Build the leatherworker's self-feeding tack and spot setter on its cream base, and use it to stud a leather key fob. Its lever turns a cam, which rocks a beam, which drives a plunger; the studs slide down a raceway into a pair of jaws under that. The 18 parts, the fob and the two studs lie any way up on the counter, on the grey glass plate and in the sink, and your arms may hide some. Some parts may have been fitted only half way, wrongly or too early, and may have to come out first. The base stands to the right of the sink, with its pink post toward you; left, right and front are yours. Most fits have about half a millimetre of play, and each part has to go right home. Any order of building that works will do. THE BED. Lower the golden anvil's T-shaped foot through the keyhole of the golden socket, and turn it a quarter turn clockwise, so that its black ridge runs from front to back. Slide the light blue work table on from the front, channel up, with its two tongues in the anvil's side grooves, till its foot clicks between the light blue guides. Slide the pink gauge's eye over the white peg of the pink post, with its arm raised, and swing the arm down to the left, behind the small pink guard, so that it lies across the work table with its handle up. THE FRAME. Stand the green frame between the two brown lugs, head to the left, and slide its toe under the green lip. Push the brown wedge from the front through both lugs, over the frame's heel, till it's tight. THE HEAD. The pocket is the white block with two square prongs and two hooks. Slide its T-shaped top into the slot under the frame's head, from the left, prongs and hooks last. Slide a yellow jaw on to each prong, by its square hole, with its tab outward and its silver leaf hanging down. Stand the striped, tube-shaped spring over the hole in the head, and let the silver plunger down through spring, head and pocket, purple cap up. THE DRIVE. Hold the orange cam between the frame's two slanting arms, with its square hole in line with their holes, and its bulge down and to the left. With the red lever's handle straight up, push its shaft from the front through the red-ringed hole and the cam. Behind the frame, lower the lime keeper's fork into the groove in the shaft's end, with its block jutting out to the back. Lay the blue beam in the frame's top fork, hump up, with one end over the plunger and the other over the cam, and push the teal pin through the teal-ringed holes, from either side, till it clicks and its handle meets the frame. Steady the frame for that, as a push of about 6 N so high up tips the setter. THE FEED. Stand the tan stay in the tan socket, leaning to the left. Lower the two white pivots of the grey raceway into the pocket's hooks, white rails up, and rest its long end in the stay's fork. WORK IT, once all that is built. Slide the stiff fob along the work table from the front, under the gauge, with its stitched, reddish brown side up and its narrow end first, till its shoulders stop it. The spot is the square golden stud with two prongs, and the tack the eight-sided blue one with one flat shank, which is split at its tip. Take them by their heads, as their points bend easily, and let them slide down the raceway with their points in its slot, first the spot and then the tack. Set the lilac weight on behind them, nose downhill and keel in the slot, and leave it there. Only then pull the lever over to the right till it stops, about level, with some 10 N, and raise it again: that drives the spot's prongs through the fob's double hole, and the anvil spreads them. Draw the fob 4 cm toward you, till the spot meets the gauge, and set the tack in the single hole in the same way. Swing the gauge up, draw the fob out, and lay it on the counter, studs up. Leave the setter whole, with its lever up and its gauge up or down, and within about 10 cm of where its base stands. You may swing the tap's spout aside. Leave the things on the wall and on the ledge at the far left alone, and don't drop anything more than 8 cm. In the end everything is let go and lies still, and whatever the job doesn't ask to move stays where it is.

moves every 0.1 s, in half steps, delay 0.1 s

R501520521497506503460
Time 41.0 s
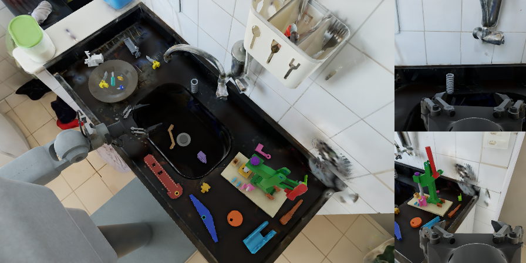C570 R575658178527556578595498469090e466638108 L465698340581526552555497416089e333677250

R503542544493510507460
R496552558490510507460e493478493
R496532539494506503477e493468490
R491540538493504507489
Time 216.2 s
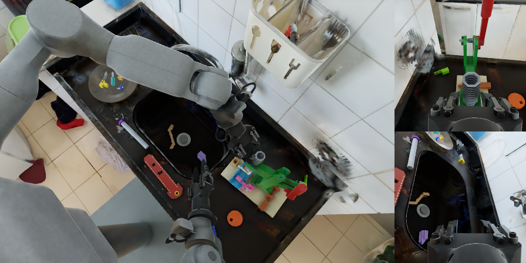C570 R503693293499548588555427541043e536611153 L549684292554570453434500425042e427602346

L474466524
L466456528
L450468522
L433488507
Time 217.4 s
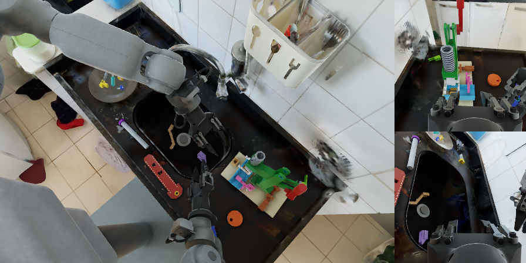C570 R503693293499548588555427541043e536611153 L520677299554570453434501425042e398595354

L431528526
L454518512
L456518514
L445522521501502501500
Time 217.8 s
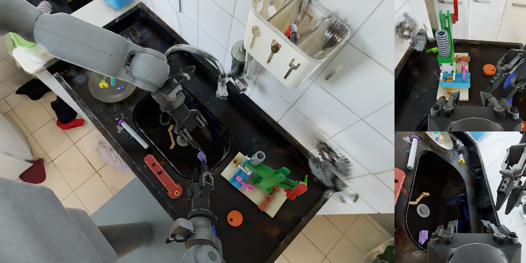C570 R503693293499548588555427541043e536611153 L509680303554570453433501425042e388596355

L434530529
L458518514
L460520518
L449524528
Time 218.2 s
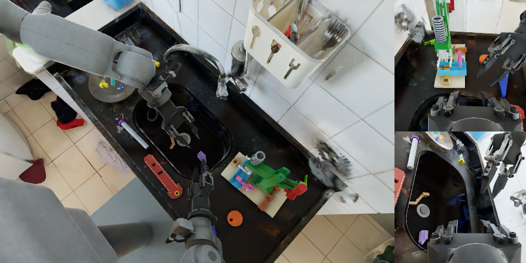C570 R503693293499548588555427541043e536611153 L499684307553570453433501426042e379598355

L438532539500500503500e438526495
L461518523e462522497
L466518526
L459524538
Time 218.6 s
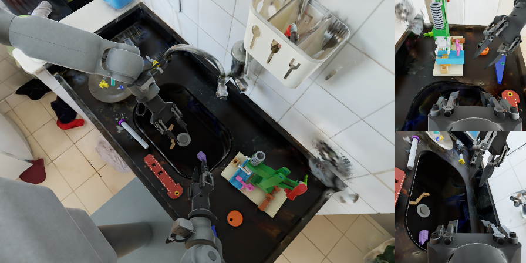C570 R503693293499548588555427541043e536611153 L490688313552571452432500426042e370601355

L449534550
L466524534
L462522530501500501500
L451526532
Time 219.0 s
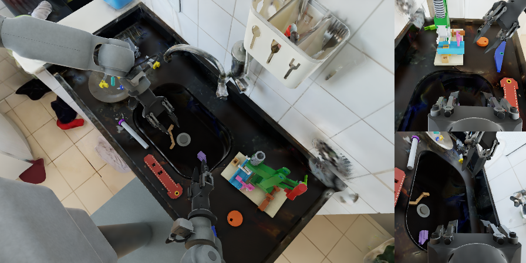C570 R503693293499548588555427541043e536611153 L482692320552571452432500426042e362603353

L440532542
L464520528e469520490
L459520524e465520489
L447522525500502500500
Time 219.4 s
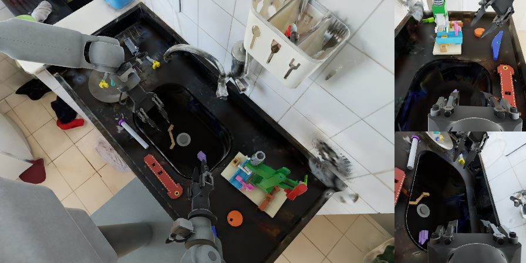C570 R503693293499548588555427541043e536611153 L473696326552571452432501427042e355605351

L435530530
L458522520
L455522520
L444524522
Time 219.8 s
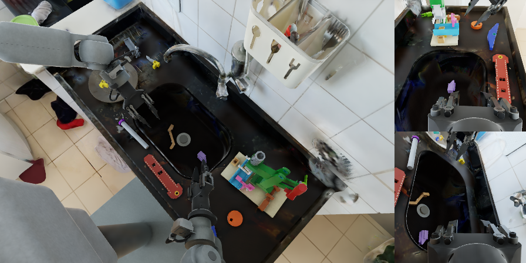C570 R503693293499548588555427541043e536611153 L463700330552571452431501428042e347607348

L431532531
L455522520
L455522520500500503500
L444524522
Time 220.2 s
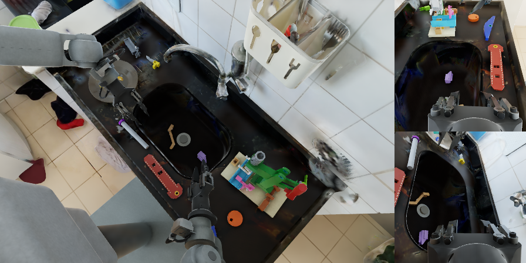C570 R503693293499548588555427541043e536611153 L453704335551571452431501428042e340609344

L431532531
L455524520
L455522520
L444524522
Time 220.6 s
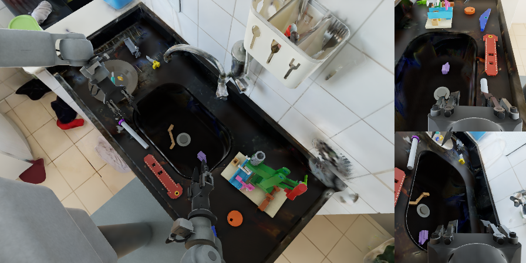C570 R503693293499548588555427541043e536611153 L443708339551571452431501428042e335610341

L430532530501498504500
L455524520
L455522520
L444528522
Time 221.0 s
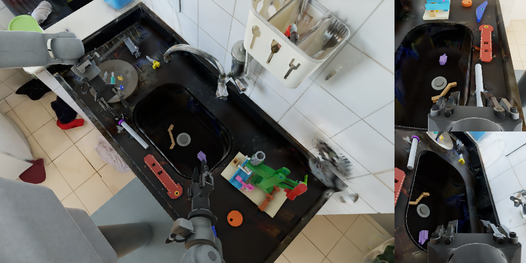C570 R503693293499548588555427541043e536611153 L433712343550572452431501428042e331611338

L434536529
L454526518
L466526513500500503500
L471530510
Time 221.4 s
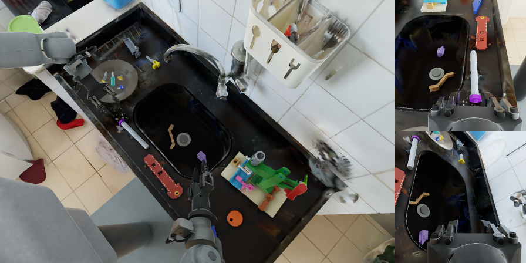C570 R503693293499548588555427541043e536611153 L424716347550572452431501428042e329611336

L471532510
L476528509
L480522508
L483518505
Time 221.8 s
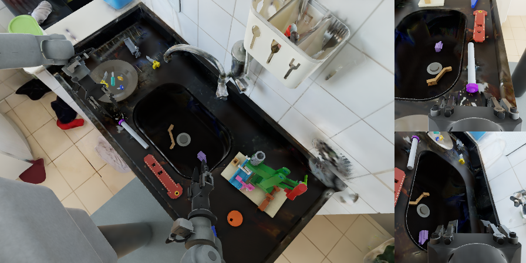C570 R503693293499548588555427541043e536611153 L420721349550572452430500428042e330611337

L487516504
L487516504
L487516504
L486516505
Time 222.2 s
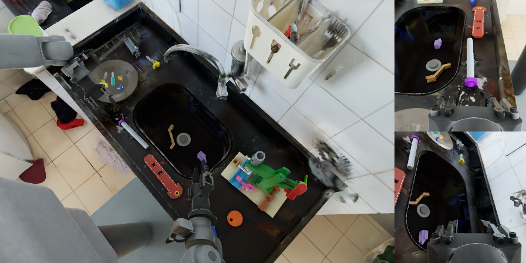C570 R503693293499548588555427541043e536611153 L417723350550572452430500428042e330611337

L490512501
L494508500
L496504498
L496504498
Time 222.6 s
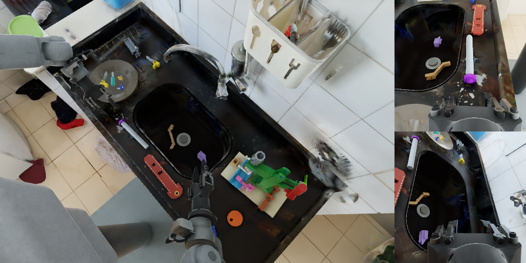C570 R503693293499548588555427541043e536611153 L416724350550572452430500428042e331611338

L497504500
L497504500
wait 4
L516502485
L529504473
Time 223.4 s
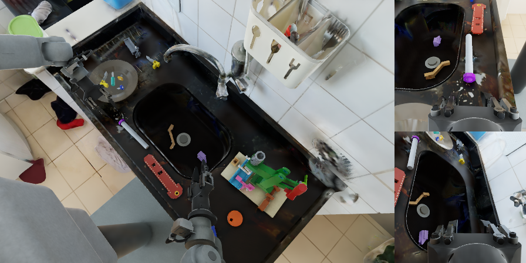C570 R503693293499548588555427541043e536611153 L416725350550573452431500428042e331611338

L528502469
L521508475
L518512481
L515512481
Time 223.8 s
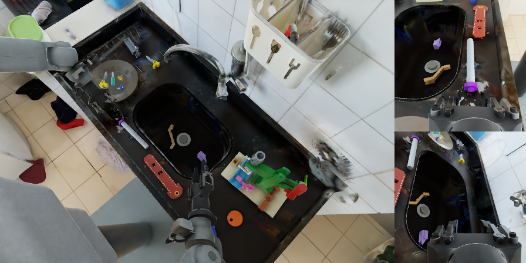C570 R503693293499548588555427541043e536611153 L421726346550572452431500428042e333611339

L510510485
L509510486
L506508489
L506508489
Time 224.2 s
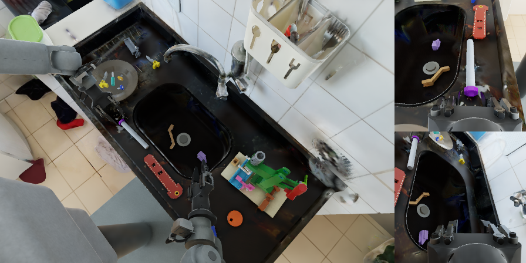C570 R503693293499548588555427541043e536611153 L424728344550572452431500428042e335612341

L507510490
L507510490
L503506494
hold
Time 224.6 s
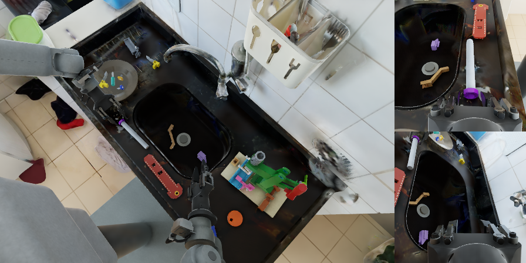C570 R503693293499548588555427541043e536611153 L425730342550572452430500428042e336612342

hold
hold
L501498499500500500460
L500498497500502500460
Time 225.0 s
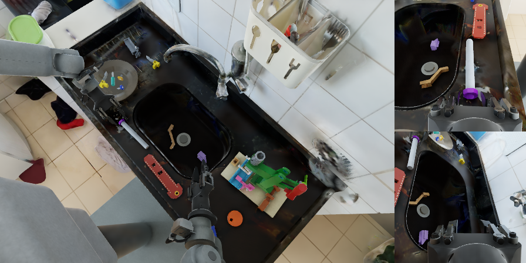C570 R503693293499548588555427541043e536611153 L425730342549572452430500428036e336612342

L501500499500502500470
L500500500500500500474
L500498500500500500474
L499500501500500500474
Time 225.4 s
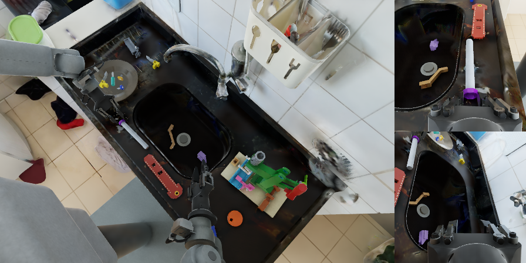C570 R503693293499548588555427541043e536611153 L425730342549572452430500429027e336612342

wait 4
L500492500
L500484500
L504464502
L506448500
L534442490512510495490
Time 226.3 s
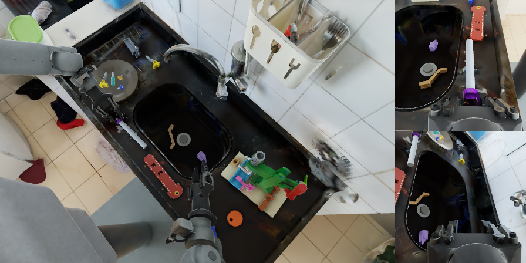C570 R503693293499548588555427541043e536611153 L424726342548573451430499429027e334611340

L560444480523522490490
L578438469525528485490
L573440470525526488490
L572444469525526488490
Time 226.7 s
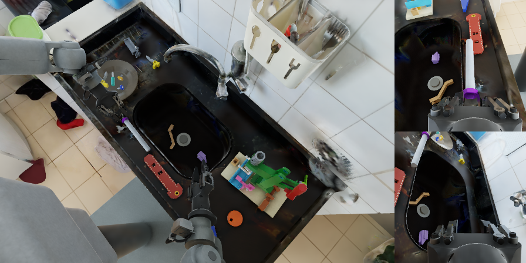C570 R503693293499548588555427541043e536611153 L434716339546577456421512440027e332611338

L575442469526528487490
L572444469526528490490
L572442469526526490490
L572442469525526488490e529498519
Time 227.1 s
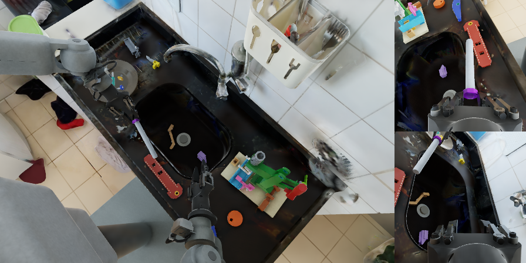C570 R503693293499548588555427541043e536611153 L448706334543582462413527460027e336609341

L569444469525528488490e533500521
L569446469526528490490
L568446467526528490490
L568444470526528490490
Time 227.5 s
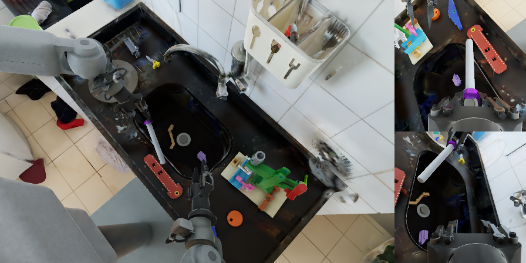C570 R503693293499548588555427541043e536611153 L461695328542585469410539483027e344608346

L568444473526526490490
L564440478526526490490
L559436481526526490490
L550428495527526488490
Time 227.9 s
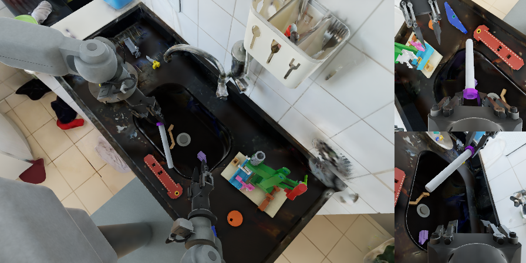C570 R503693293499548588555427541043e536611153 L474685324543587477411546508027e354603351

L541420503526528487490e521488505
L541420506525526488490e521490505
L542422502526526490490
L553430492526526490490
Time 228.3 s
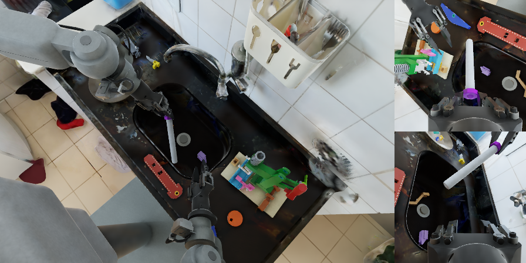C570 R503693293499548588555427541043e536611153 L482670324545588485419548533027e361599352

L563434485527526488490
L566442480526526490490
L569444477526526490490
L569444477526524490490e565480505
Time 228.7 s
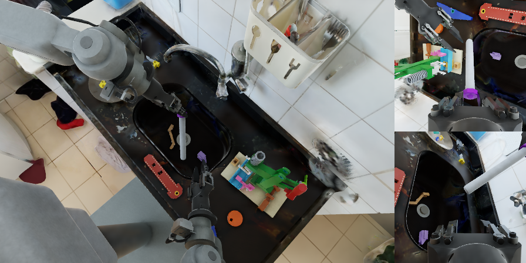C570 R503693293499548588555427541043e536611153 L494658320549587492431544557027e372593354

L569444474525526488490e564484501
L569444474525526488490
L567446476526524490490
L569442474526526490490
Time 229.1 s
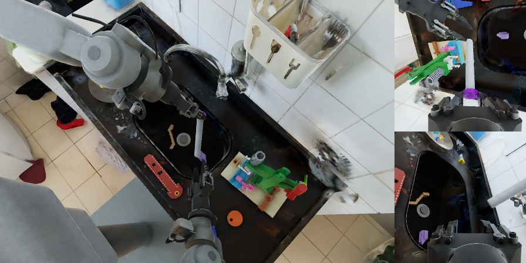C570 R503693293499548588555427541043e536611153 L507648315554584498446536576027e385588354

L569444474525526488490
L570442476525524488490
L569442474526524490490
L572444474526526490490e560488485
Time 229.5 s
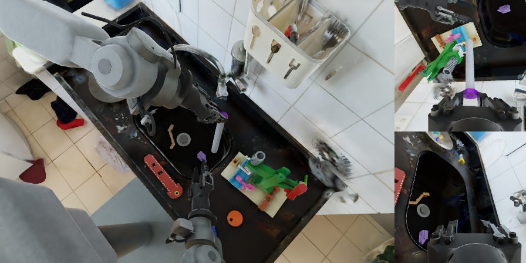C570 R503693293499548588555427541043e536611153 L521638310560580503464524590027e397582351

L573446473525526488490e559490484
L571462467519520491490
L565474464517516492490
L558478468514514492490
